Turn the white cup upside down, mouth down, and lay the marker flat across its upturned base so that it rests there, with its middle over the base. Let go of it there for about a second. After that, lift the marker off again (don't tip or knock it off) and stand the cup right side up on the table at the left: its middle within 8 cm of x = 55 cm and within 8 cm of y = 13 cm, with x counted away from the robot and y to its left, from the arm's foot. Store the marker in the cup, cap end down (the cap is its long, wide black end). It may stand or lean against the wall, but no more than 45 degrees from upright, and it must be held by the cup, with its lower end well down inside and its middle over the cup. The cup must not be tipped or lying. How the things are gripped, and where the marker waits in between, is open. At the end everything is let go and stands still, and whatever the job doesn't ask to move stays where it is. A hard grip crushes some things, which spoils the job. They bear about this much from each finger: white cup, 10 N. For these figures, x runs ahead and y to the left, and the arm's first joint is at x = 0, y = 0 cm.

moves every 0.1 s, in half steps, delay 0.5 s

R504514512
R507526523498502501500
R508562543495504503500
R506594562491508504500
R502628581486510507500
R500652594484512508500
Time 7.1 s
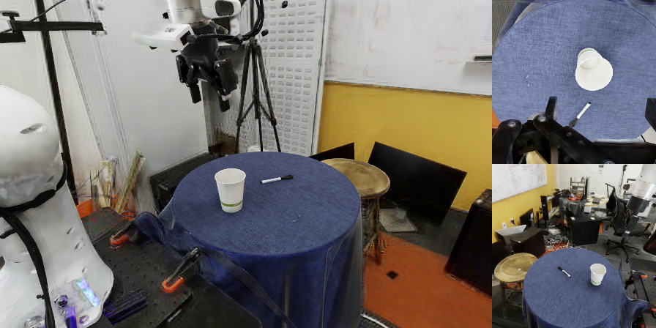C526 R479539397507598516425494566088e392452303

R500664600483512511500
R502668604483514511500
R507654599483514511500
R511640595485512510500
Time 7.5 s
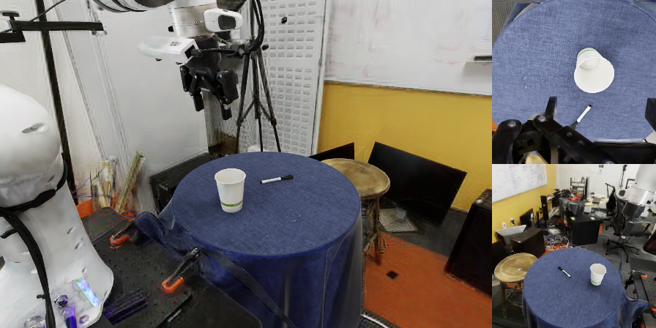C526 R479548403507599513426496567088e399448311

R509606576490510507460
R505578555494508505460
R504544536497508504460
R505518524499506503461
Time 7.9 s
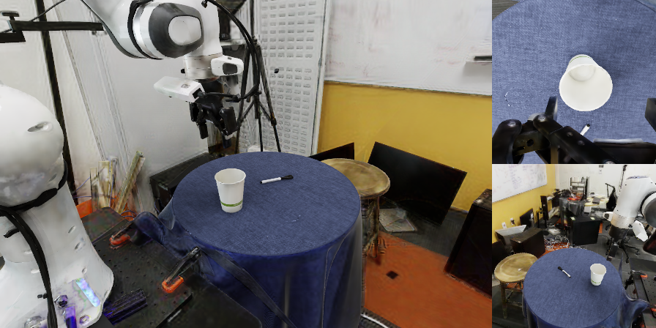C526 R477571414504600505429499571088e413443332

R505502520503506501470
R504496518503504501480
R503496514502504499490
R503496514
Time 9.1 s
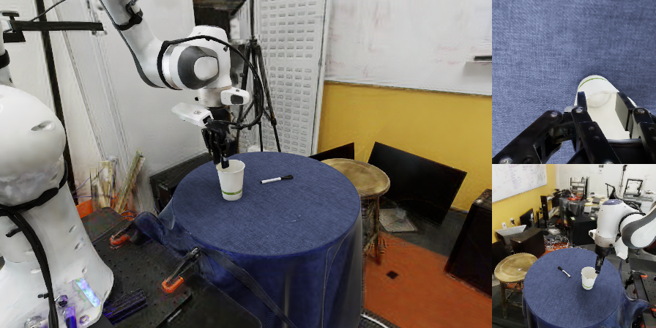C526 R478586424500600500433500574036e426444351

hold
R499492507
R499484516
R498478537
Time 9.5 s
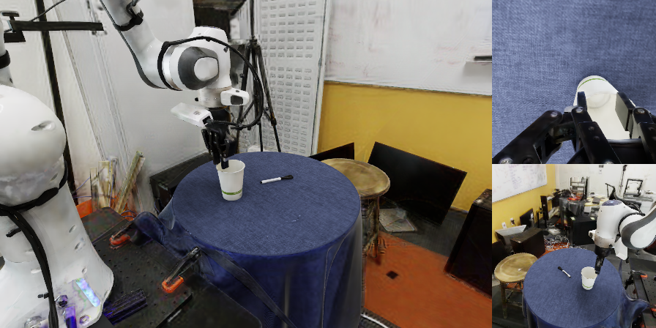C526 R478586424500600500433500574036e427444352

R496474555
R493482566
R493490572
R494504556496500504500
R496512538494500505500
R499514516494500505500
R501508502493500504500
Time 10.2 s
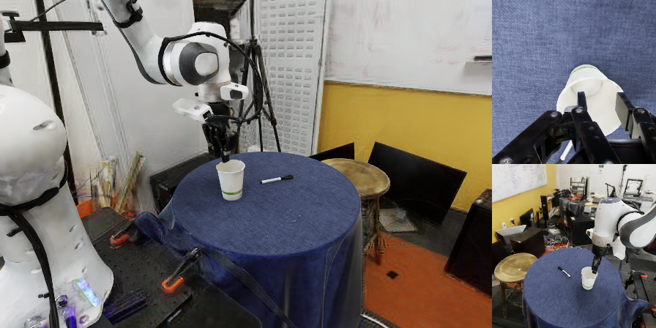C526 R478583432502600502433500574036e427445353

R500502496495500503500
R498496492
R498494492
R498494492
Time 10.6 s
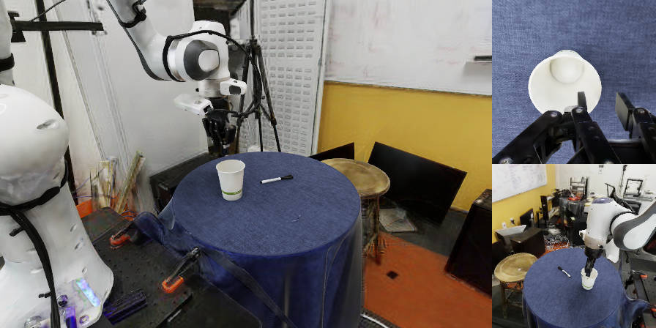C526 R477584440501600502433499574036e429446358

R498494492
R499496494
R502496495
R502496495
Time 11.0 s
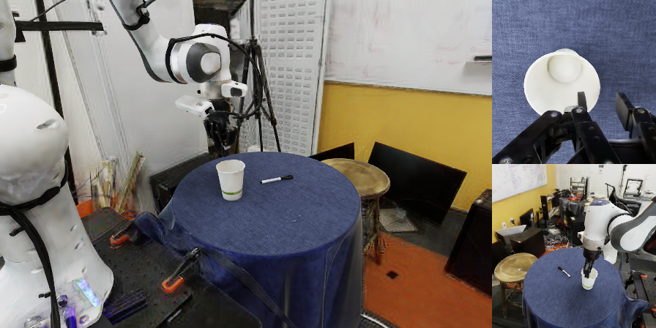C526 R477585440501600502433499574036e430447359

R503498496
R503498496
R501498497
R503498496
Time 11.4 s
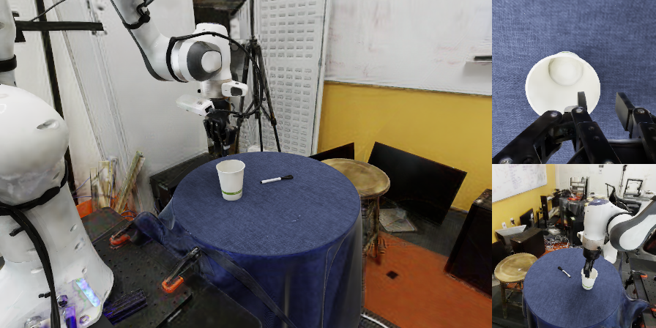C526 R477584440500600500433500574036e430447359

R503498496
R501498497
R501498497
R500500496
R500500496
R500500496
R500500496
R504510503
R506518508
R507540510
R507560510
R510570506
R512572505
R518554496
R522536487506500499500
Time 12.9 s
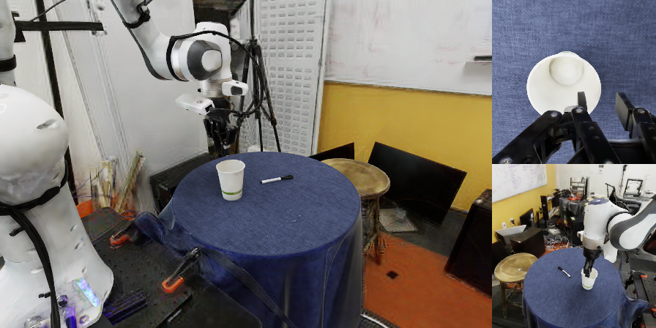C526 R477584439499600500433500574036e430447360

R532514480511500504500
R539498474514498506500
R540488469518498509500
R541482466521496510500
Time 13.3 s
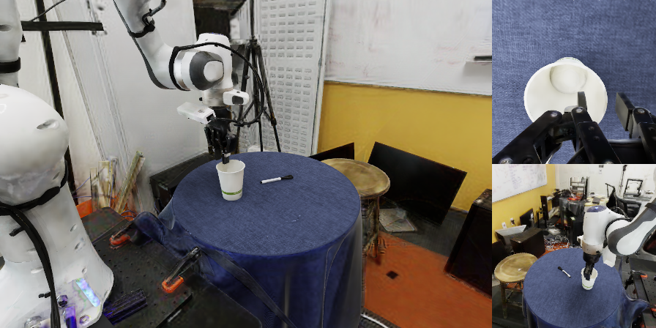C526 R477592438499600498433501574036e432449363

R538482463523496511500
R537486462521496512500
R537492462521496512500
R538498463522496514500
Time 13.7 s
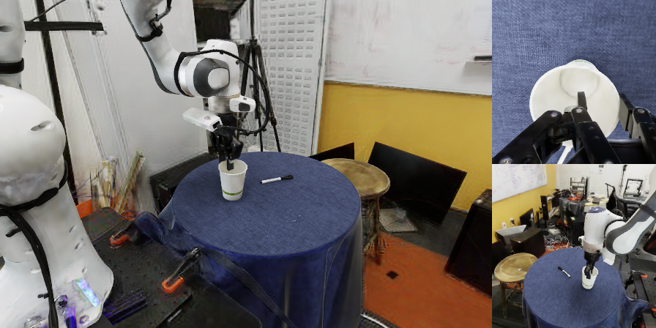C526 R482593433495600501434496575036e434449362

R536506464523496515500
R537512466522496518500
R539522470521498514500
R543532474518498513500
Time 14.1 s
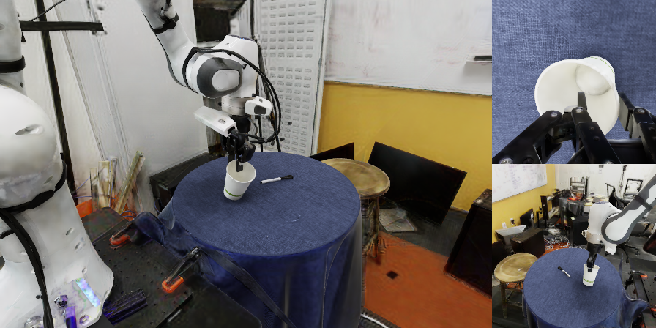C526 R489590427489599510435485575036e436448358

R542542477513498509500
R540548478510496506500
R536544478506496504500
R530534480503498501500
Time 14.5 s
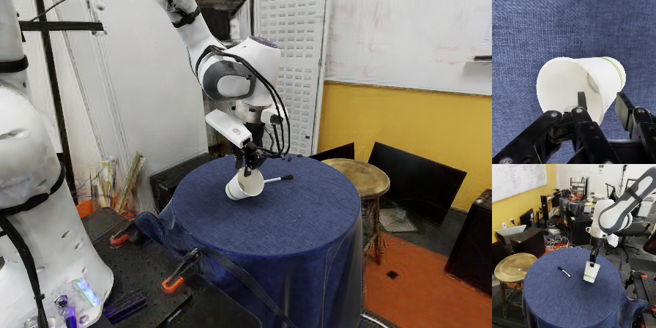C526 R494591419481596520437473572036e438448355

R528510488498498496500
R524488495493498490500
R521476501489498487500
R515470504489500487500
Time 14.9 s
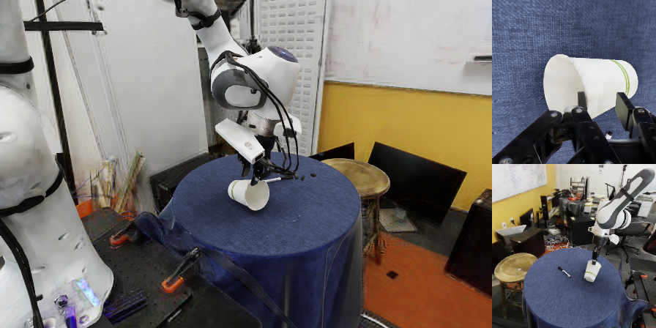C526 R499595414478595524437468571036e442449355

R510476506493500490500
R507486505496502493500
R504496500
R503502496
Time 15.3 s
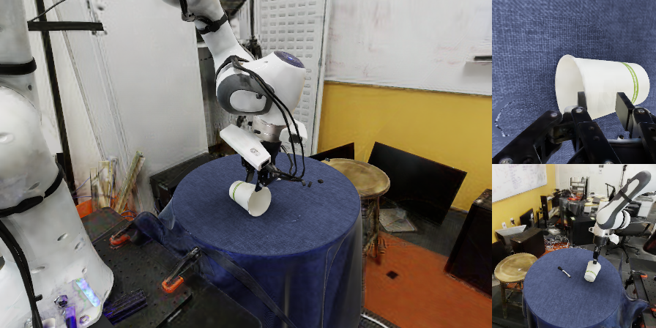C526 R501595411479596520436471571036e443450355

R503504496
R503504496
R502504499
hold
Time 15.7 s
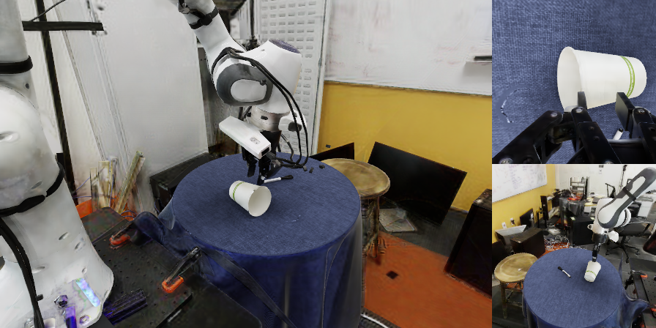C526 R502592412482597518435475572036e441449354

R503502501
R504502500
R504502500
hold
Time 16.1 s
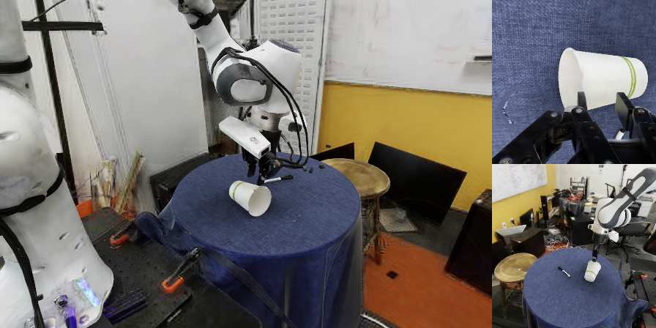C526 R502592411482597518435475572036e441448354

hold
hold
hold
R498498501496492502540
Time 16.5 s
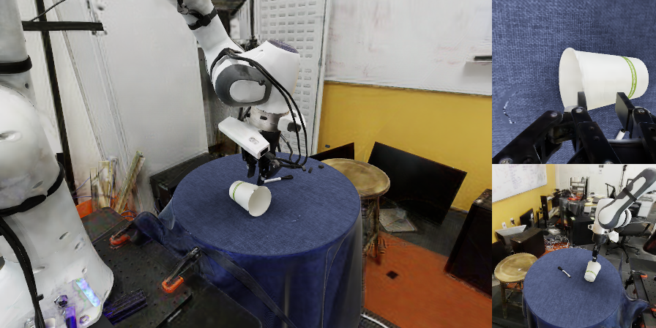C526 R502592411483597518435476572036e441448354

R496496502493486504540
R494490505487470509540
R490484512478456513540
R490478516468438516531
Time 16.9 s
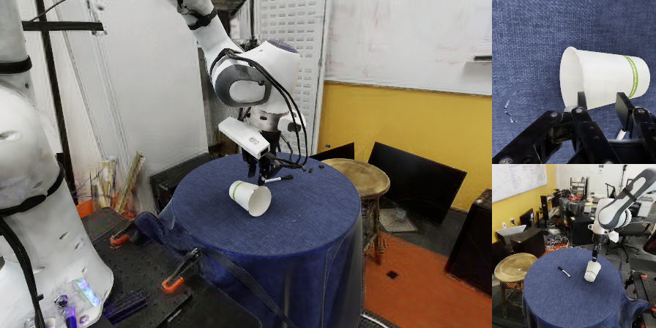C526 R502592411484597518435476572036e441448354

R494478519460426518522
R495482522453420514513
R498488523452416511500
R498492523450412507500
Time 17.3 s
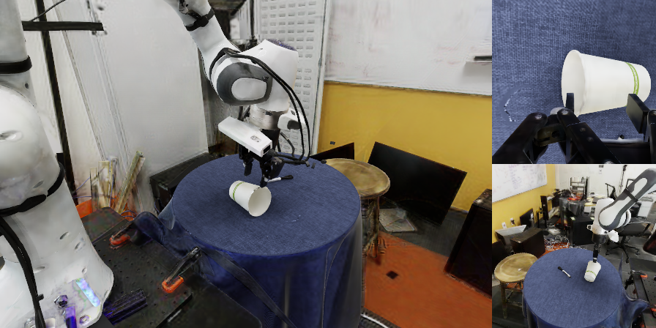C526 R501591411482598510426480565066e441449355

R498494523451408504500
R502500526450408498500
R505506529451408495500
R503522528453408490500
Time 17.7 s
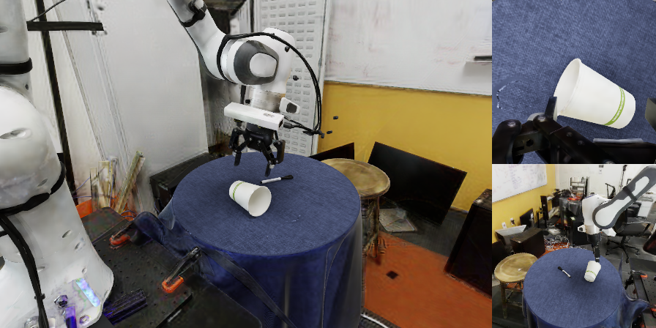C526 R499587412480596480407488535088e441451360

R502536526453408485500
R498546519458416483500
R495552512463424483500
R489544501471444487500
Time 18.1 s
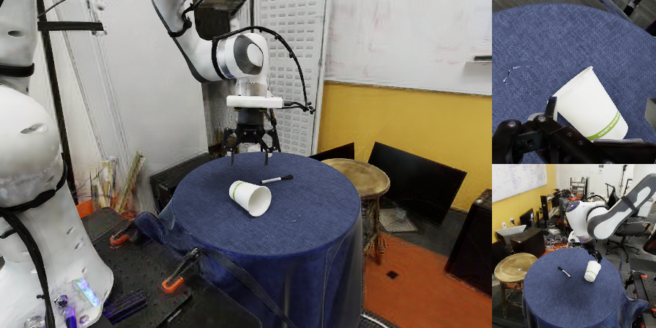C526 R498586415502588452400497491088e441454369

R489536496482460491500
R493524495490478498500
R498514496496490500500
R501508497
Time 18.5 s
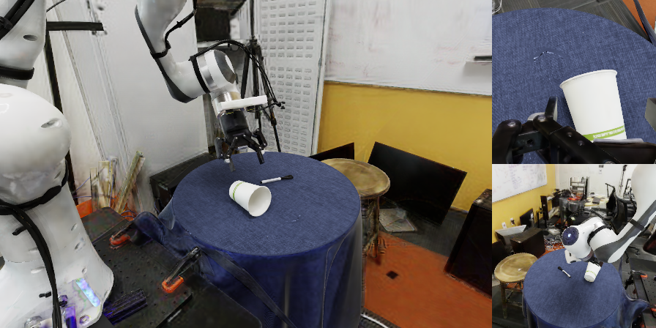C526 R498590419537574444415502447088e438457377

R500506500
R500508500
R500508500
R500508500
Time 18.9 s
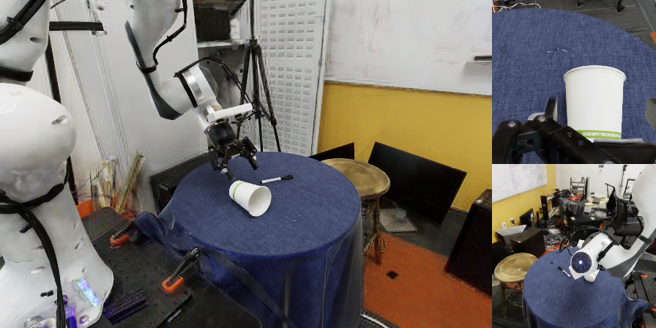C526 R497594418550568445426501433088e436459380

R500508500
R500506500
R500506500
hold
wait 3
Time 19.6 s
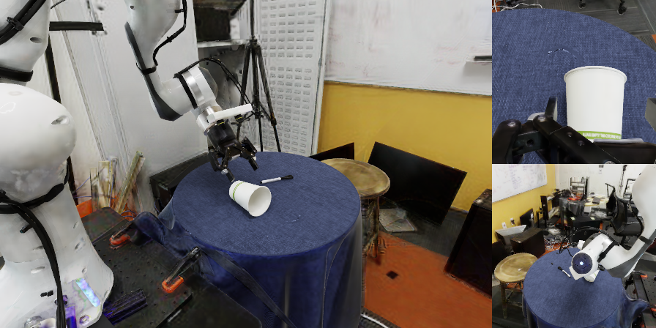C526 R497594418550568446426500433088e436459381

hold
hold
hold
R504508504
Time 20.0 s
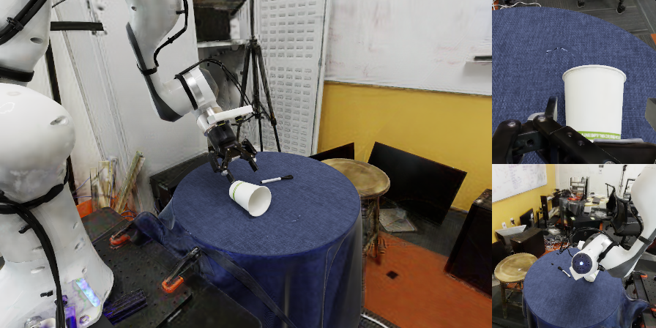C526 R497595418549568445426500433088e437459381

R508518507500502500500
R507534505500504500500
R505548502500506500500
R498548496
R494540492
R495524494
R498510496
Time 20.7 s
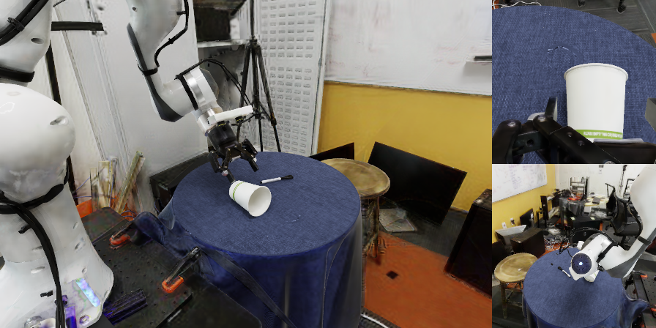C526 R497596419549568445426500433088e438460382

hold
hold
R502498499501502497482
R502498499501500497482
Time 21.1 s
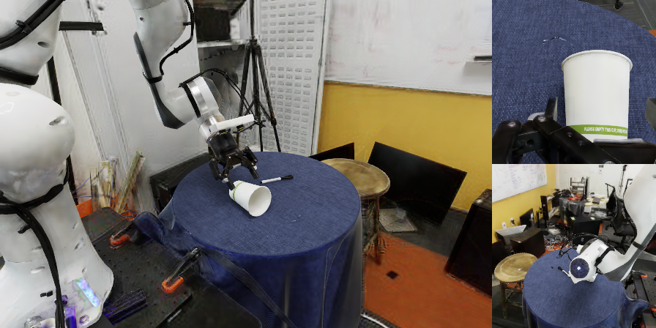C526 R496603417547568444425498434088e439463385

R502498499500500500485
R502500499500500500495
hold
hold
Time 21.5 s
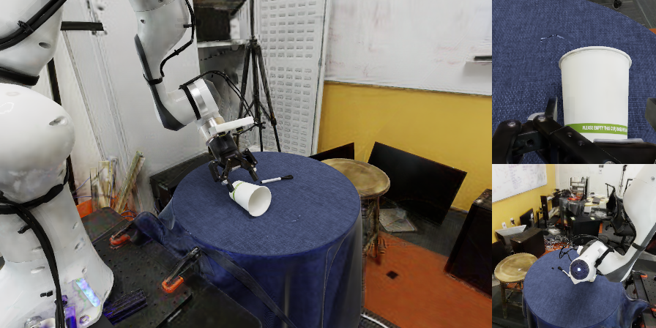C526 R496603418547568444424499435085e440464385

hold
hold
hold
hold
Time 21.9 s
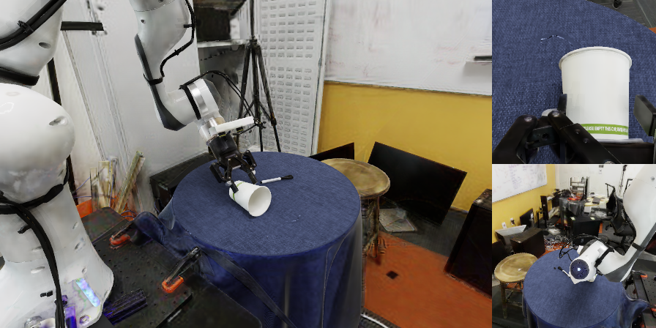C526 R496603417547568444424500435070e439464385

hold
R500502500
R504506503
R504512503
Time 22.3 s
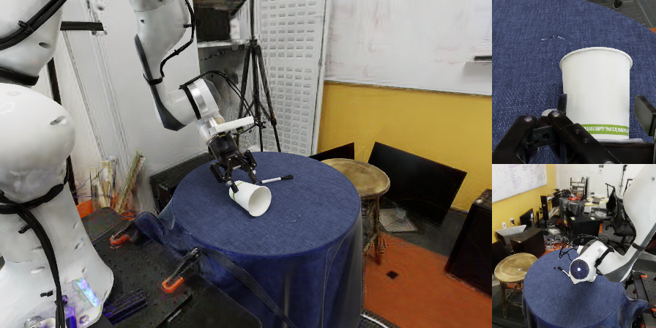C526 R497603418547568444424500435070e439464385

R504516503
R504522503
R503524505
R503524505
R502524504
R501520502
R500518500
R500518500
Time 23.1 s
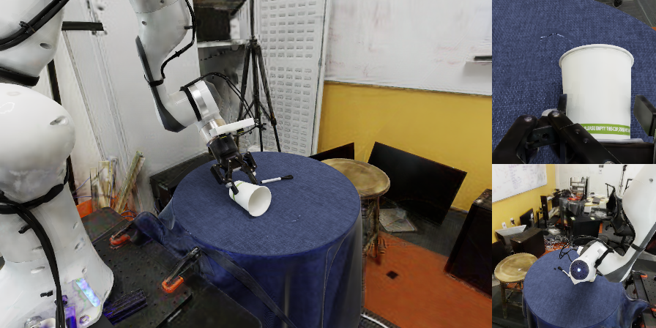C526 R496605417547569444424499435070e440465386

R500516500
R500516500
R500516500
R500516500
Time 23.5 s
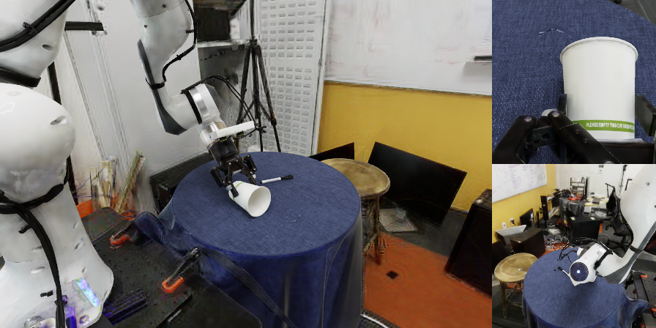C526 R496607417547568444424499435070e440466387

R500516500
R500516500
R500516500
R500516500
R500516500
R500514500
R500514500
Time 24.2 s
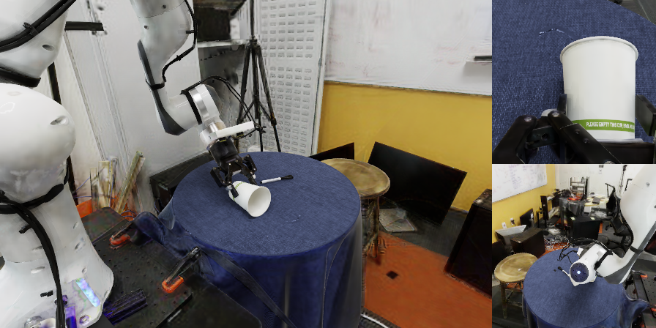C526 R496607417547568444424499435070e440465387

R500514500
R500510500
R500504500
R500490500504500503500
R500478500506500504500
R502460499515500513500
R502444499524498522500
R501430493535498534500
R497420486543498541500
R493420481547498546500
R488424479549498545500
R481434480549496545500
R479444484551494544500
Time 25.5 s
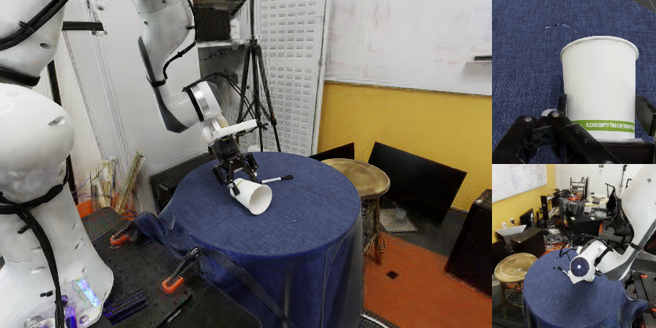C526 R498605420543576451424501435070e441462382

R478454486551494544500
R481460489550492542500
R484466490550492542500
R486472494551492540500
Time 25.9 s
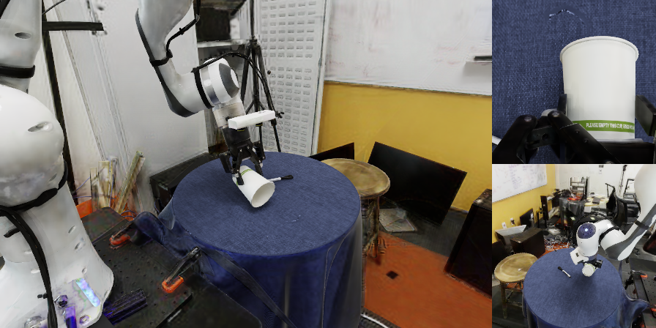C526 R500597420522593472423500436070e441453368

R488478499551492540500
R490484503553492539500
R487492506552490541500
R489498514553490545500
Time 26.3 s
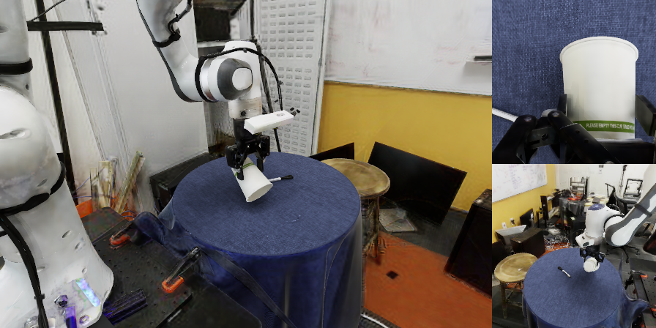C526 R499593419499600498423498436070e440450358

R494506523554490547500
R497512530556490546500
R497514530554490542500
R495514531553492539500
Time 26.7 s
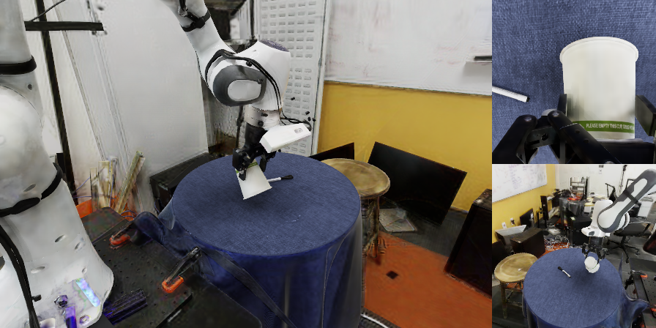C526 R499593418480595523423499436070e444450354

R495506531544492530500
R493496530536494523500
R494482532527494514500
R494472532521494507500
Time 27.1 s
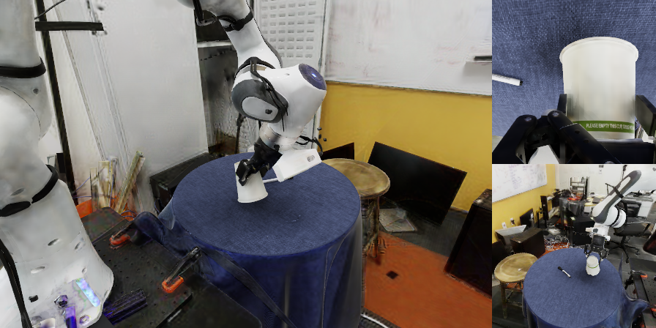C526 R499596416460581543424497435070e454454353

R495466531518494505500
R495464529515494504500
R495466525514496502500
R494468523514496502500
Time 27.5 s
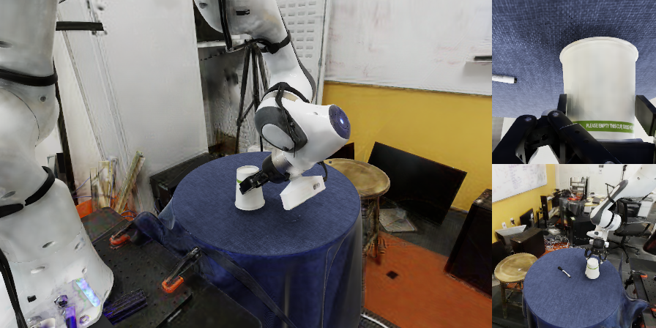C526 R498602416450569552425496434070e464461352

R495474516512498501500
R497480508507498501500
R497486504
R498492501
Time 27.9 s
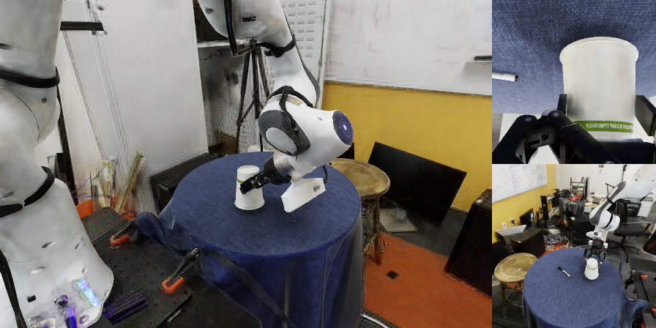C526 R498601418449568553426497433070e465462351

R497494499
R497496499
R496498497
R496500497
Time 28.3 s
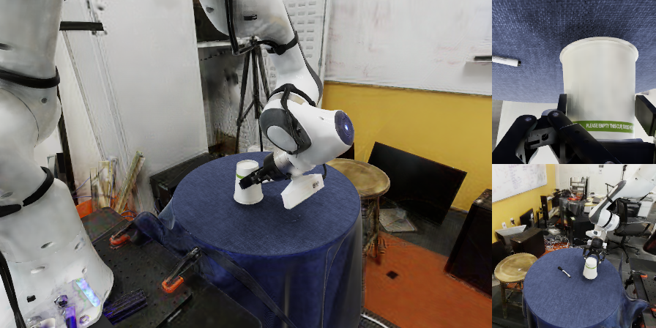C526 R498598420448564556427499432070e465462351

R496502497
R496502496
R496502496
R496502497
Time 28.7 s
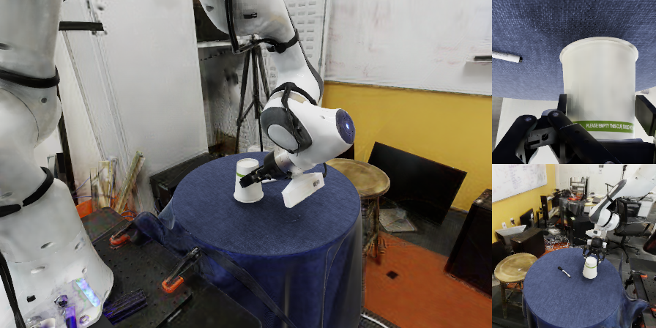C526 R498597421448564556427500432070e465461351

hold
hold
hold
hold
R505506502500500500500
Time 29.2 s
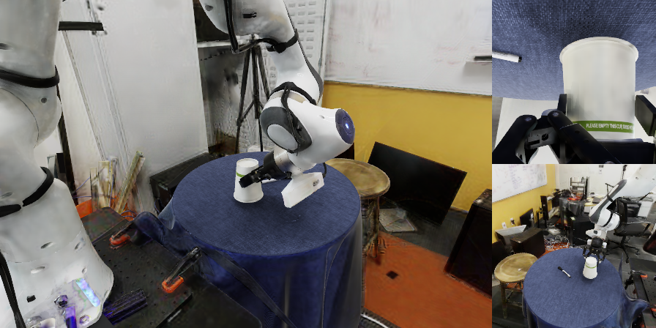C526 R498597420448564556427500432070e465461351

R509512505503502501500
R511524504
R513536503505502502500
R509544500505502502500
R510548497505502502500
R510544497
R513538498e534528488
R516530501e528524488
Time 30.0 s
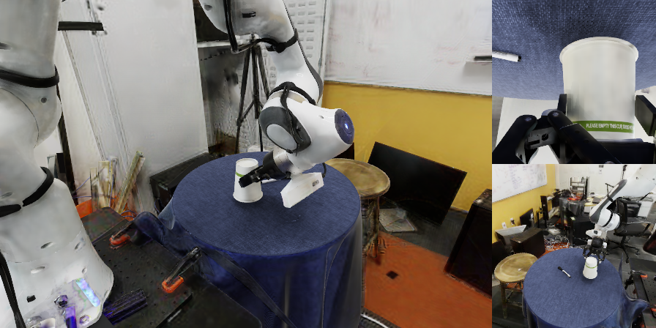C526 R497597420448564557426499432070e466462351

R515524504
R515522504
R513520505
R512520505500496496518
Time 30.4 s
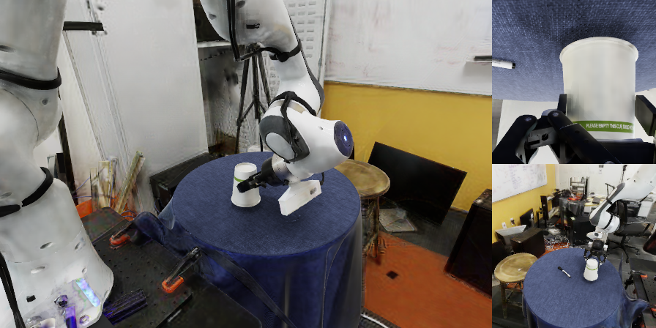C526 R496601419447562558426499433070e468463350

R512520505501496497518
R511518504501496497515
R510516502502498499506
R507510501
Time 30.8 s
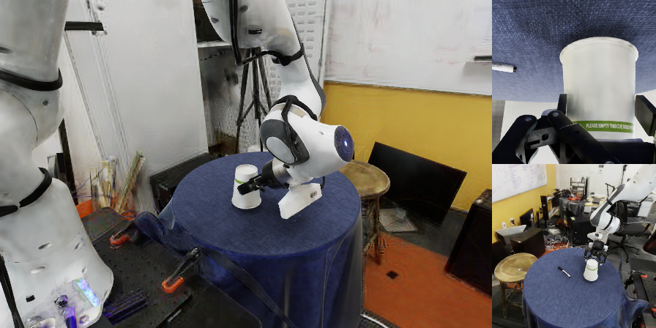C526 R497602419447561559425499434070e469464349

R504504500
hold
hold
R497496499
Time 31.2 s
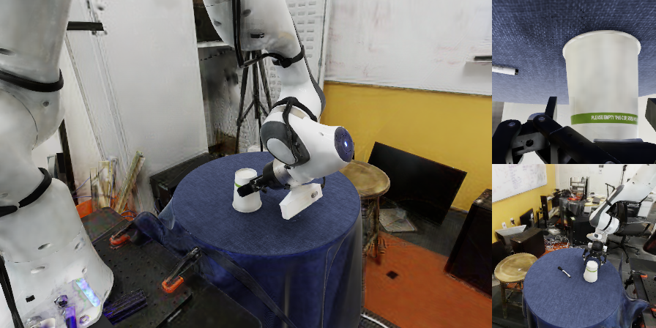C526 R498604420448562559426500433088e470466349

R496496500
R496496497
R496496497
R496496497
